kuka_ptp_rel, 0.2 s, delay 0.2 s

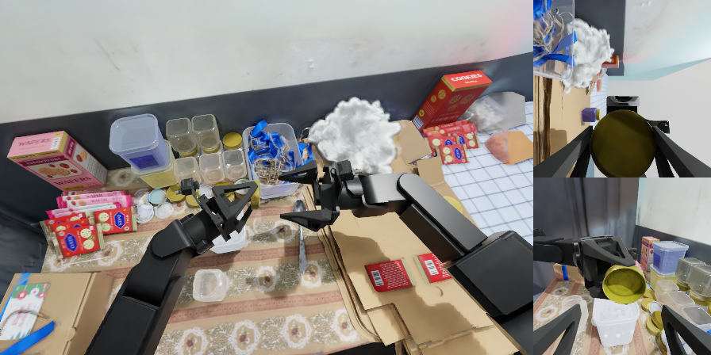R joints -15 27 34 -88 -24 61 -8, 419 -12 214, -1 100 0, 100 1 0, 79. L joints -16 -12 -14 109 97 1 -35, 424 52 213, 62 -79 0, -1 -1 100, 56. Torso joints 212. Base. Camera 220 24 629, 50 0 -86, -1 -100 0

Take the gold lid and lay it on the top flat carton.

R: PTP_REL {A1 -0.56, A2 -2.23, A3 0.56, A4 0.24, A5 -0.32, A6 -1.36, A7 2.13}
R: GRIP(80.4)
L: GRIP(50.9)
